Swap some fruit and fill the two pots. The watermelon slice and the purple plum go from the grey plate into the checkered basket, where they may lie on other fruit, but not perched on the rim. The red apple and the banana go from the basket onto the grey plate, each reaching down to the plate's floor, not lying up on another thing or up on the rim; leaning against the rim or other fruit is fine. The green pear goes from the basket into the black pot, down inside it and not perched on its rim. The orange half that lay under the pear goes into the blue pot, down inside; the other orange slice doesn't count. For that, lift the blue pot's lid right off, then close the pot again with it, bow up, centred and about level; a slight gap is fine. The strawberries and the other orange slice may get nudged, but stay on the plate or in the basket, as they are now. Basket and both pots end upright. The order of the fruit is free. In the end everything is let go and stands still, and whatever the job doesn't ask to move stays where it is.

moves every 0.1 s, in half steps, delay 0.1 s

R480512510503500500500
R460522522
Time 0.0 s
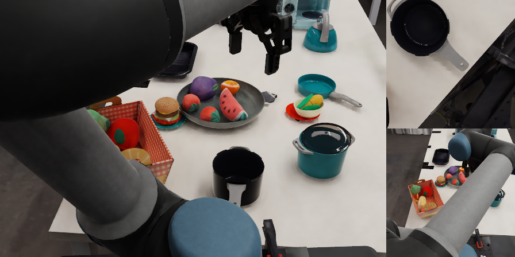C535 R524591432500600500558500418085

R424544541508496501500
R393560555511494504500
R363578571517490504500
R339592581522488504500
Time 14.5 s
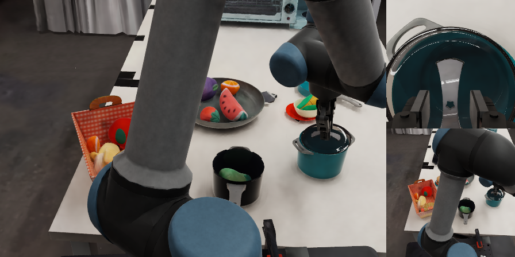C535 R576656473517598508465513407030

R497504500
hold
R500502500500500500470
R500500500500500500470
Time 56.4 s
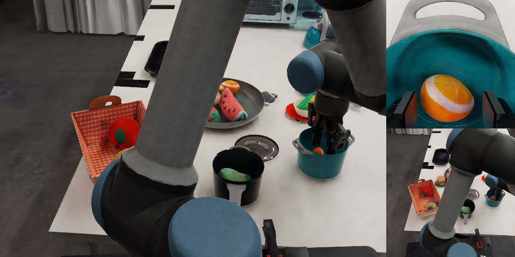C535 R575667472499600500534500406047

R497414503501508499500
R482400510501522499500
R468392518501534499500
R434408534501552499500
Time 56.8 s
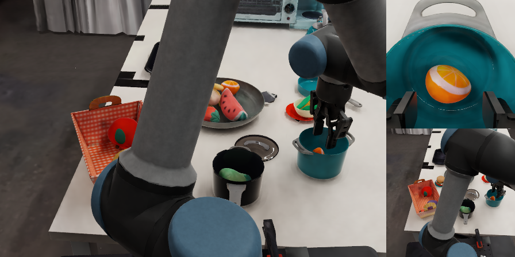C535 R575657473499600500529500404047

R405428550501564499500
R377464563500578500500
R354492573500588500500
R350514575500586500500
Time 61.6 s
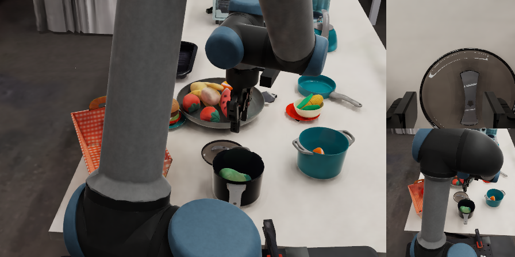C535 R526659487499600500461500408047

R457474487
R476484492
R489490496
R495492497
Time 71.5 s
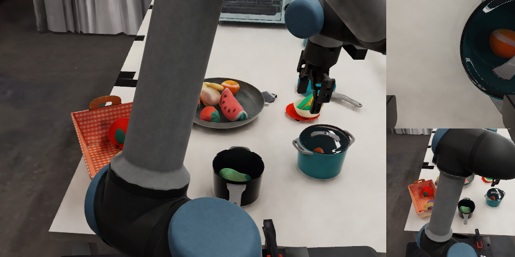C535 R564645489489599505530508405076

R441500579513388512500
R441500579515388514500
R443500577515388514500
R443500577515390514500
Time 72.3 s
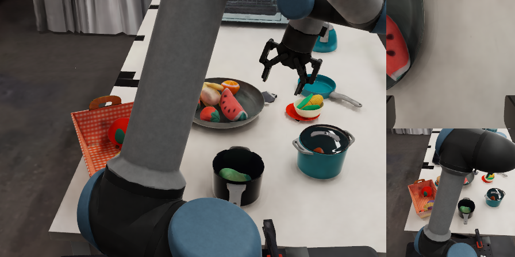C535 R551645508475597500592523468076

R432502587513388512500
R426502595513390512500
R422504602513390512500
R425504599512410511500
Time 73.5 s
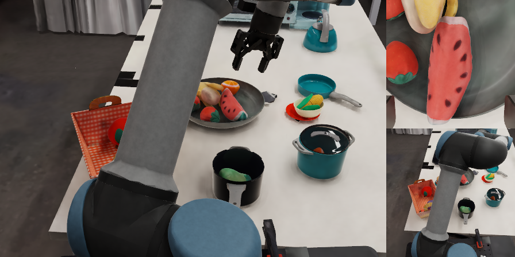C535 R535646530471595489585531543076

R496498501
R497500500
hold
hold
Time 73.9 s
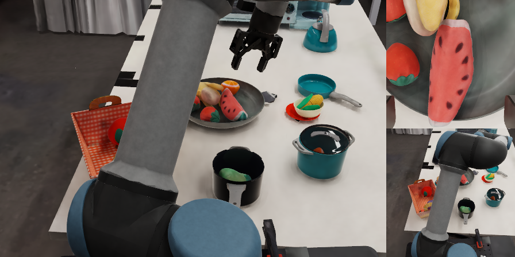C535 R534646530471595489585531543076

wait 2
R497518497
R493538495497504500500
R485566492496508501500
R478592490493512504500
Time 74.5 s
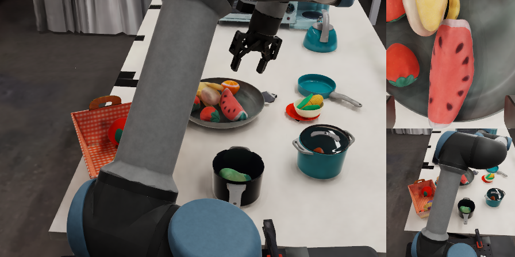C535 R534649530471595489585531542076

R474606489493512504500
R470614487493512504500
R470608487494508502500
R470602487496506501500
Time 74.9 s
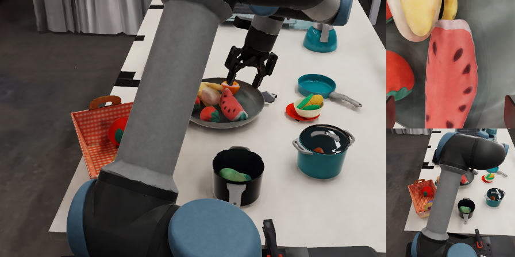C535 R531661528469594487587533537076

R472590490
R475580490
R479564492
R482554492
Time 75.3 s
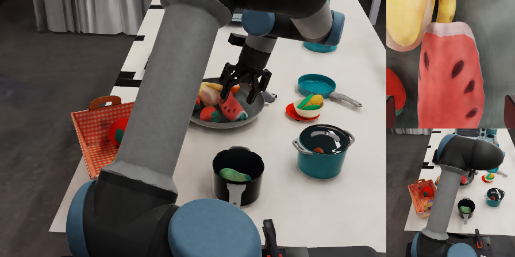C535 R528671527469594487587534535076

R488536495
R492524497
R496514498
R499508499
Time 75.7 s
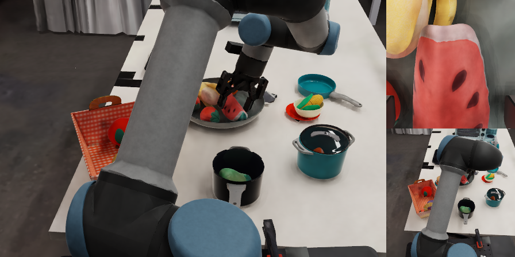C535 R526675527469594487587534535076

R499506499
R499504499
hold
hold
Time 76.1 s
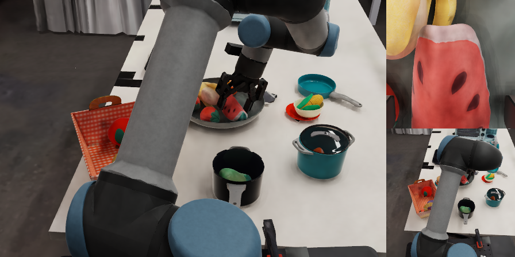C535 R526676526469594487587534535076

hold
R500500500500500500460
R501498501500500500460
R501498501500500500460
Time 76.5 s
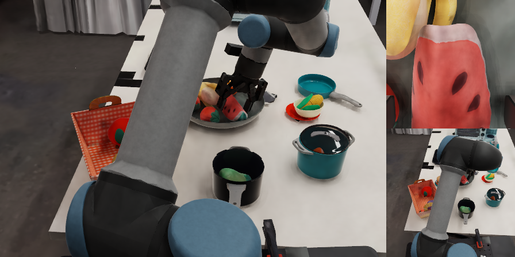C535 R526676526469594487587534535076

hold
R501498501500500500460
R501498501500500500460
R500500500500500500460
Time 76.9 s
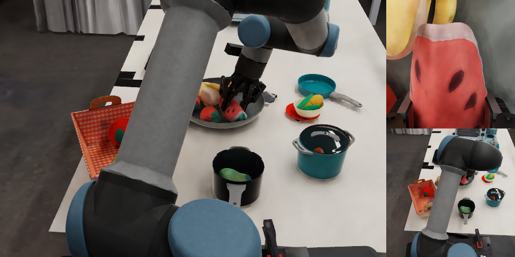C535 R526676526469594487587534535043

R500500500500500500460
R504490502500500500460
R505480503
R510462505
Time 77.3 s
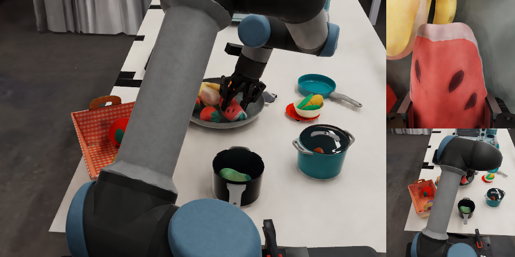C535 R526676526469594487587534535043

R514444509
R519422512
R523406514
R521384511
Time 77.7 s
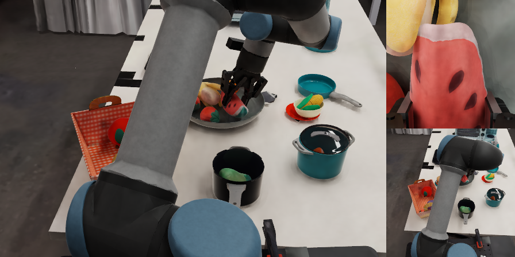C535 R527670527468594486587535535043

R515370508504500502490
R484368485
R454370463504500504490
R412398434505500506490
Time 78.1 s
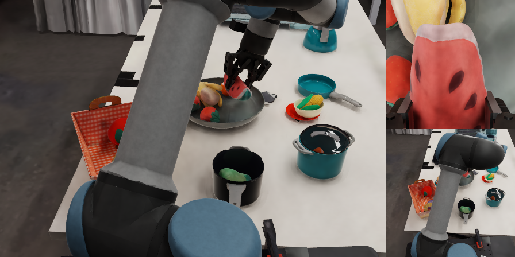C535 R528656527468594487587535535043

R378426410507500507490
R351452392508502509490
R336468381508502512490
R325478375508502512490
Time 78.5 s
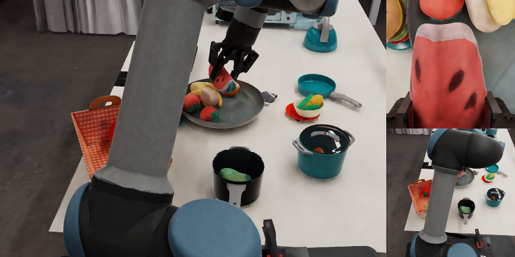C535 R513648517464593489586537536043

R322484372508502512490
R321486370508500512490
R319488369508500512490
R319488369508500512490
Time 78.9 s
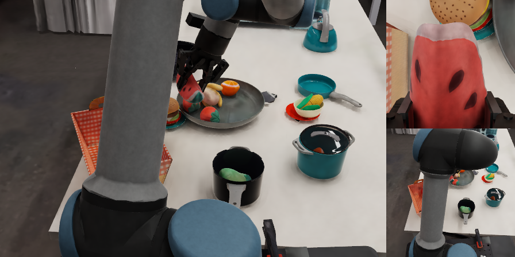C535 R491646501459591492584541536043

R319488369508500512490
R319488369508502512490
R319490369509502510490
R332496377508502509490
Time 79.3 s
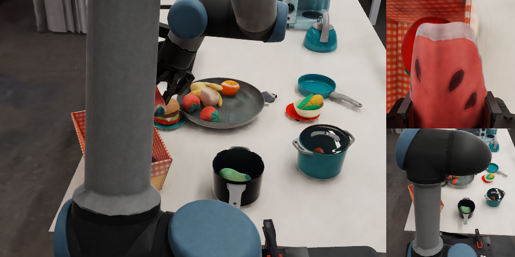C535 R472646488456589494582543537043

R344502384507500507490
R375516408504500504490
R402528426
R436526452
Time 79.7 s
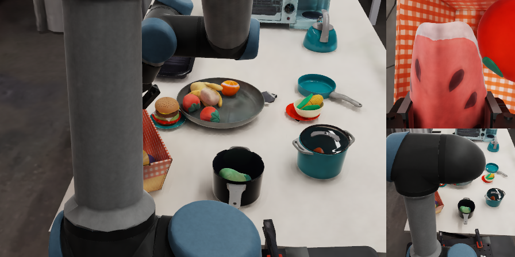C535 R452647473453588496581545538043

R462518469
R480510483
R489506491
R495502494
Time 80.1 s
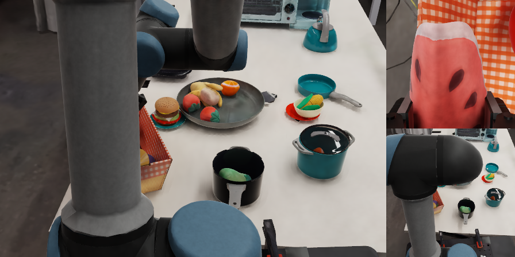C535 R448649470452588497581545538043

R497502497
hold
hold
hold
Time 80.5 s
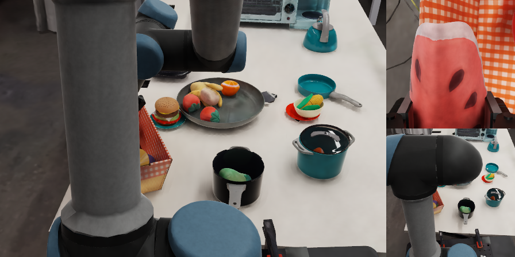C535 R447649470452588497581545538043

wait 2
R500524500501500501490
R500548500
R500576500501500504490
R501596501
R501600501
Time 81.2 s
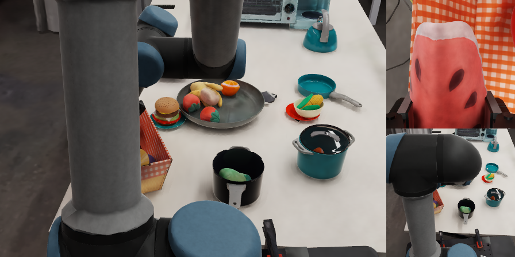C535 R447655469451587497580546538043

R503598500
R503584500
R503570500
R503550500500500500518
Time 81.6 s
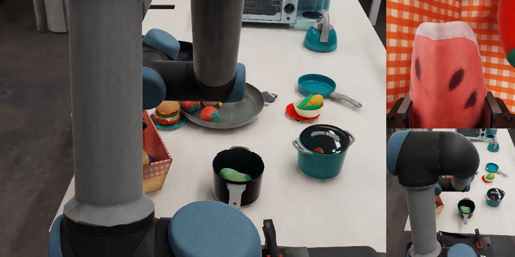C535 R447666470451587497580546538043

R503532500500500500518
R503520500500500500518
R503510500500500500518
R501506501500500500517
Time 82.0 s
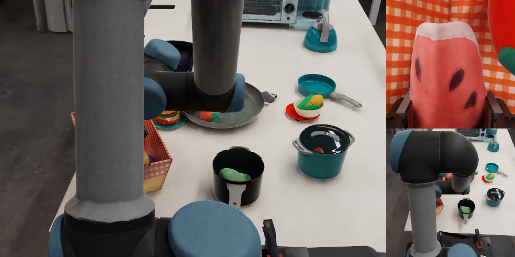C535 R447670469451587497580546538058

hold
hold
hold
hold
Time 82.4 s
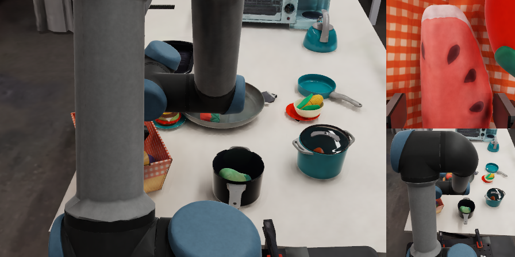C535 R447671470451587497580547538062

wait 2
R500488500
R500476500
R501456501
R501440504
R505422509502512493500
R508410515502524487500
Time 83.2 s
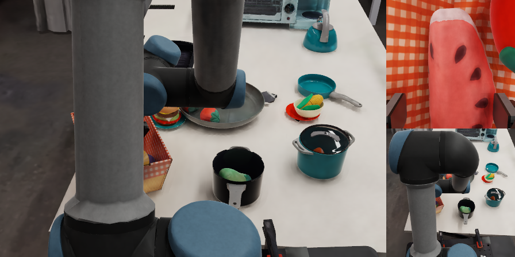C535 R447666470451587497580547538061

R512412519502546475524
R513418523502566463524
R515428526500582455524
R517436528503592449524
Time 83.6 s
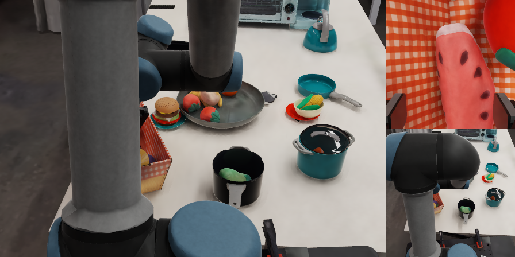C535 R449656472462592506591537521072

R519440534503598446513
R520442538505600445500
R526442547506588452500
R529442554505576461500
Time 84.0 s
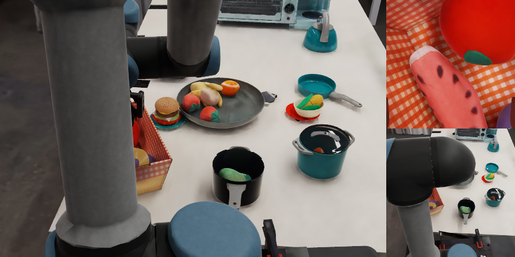C535 R451650476488598516597515482085

R523454544505552472500
R514470531504532483500
R507482517502518490500
R504492507500508494500
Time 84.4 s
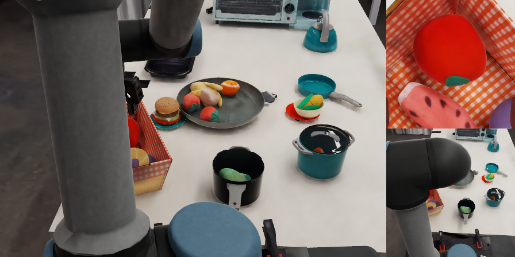C535 R454645481503598519593505462085

R500496503
hold
hold
hold
